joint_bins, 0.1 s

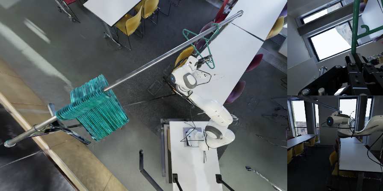R joints 19 27 27 -62 -102 80 20, 168 -699 717, -85 -53 0, 20 -33 -92, 7. Camera 665 -274 1329, 0 -19 -98, -100 -1 0

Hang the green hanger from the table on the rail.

127 128 128 127 128 128 128 0
